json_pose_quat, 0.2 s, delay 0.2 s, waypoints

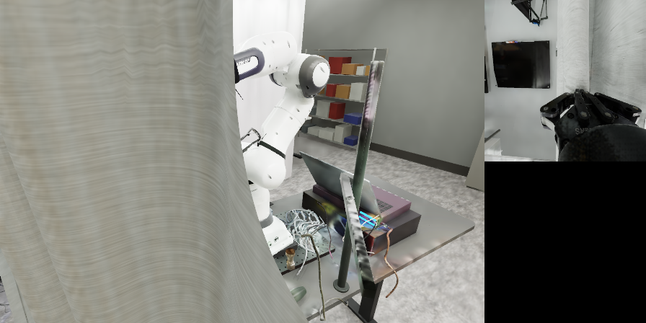R 518 47 684, 97 8 -22, -8 100 -1, 6. Camera 404 704 728, -42 -83 -38, -89 45 0
{"arm": {"position": [0.518, 0.047, 0.684], "rotation": [0.624, -0.033, 0.781, 0.023], "gripper": 0.006}}

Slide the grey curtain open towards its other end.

{"arm": {"position": [0.502, 0.091, 0.685], "rotation": [0.629, -0.028, 0.777, 0.026], "gripper": 0.000}}
